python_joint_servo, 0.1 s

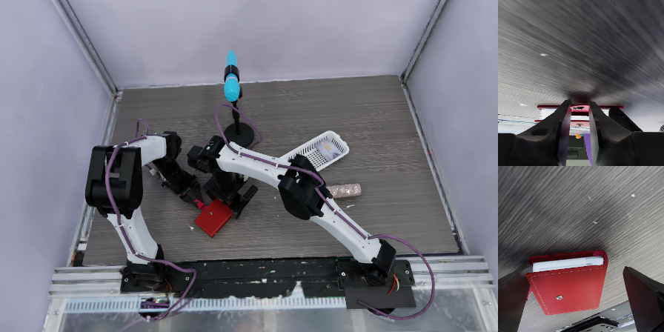R joints 59 145 132 -84 1 101, 209 111 25, -6 -12 -99, -66 -74 13, 90. L joints -6 106 60 -55 15 -53, 232 208 14, -22 -25 -94, 75 -66 0, 20. Camera -196 -2 953, 51 4 -86, -1 -100 -5
right.servo_j([1.026, 2.534, 2.301, -1.470, 0.020, 1.764])
right.gripper.move(0.090)
left.servo_j([-0.105, 1.856, 1.047, -0.963, 0.267, -0.923])
left.gripper.move(0.020)

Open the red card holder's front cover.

right.servo_j([1.028, 2.516, 2.291, -1.474, 0.019, 1.771])
left.servo_j([-0.103, 1.859, 1.049, -0.962, 0.267, -0.922])
left.gripper.move(0.000)
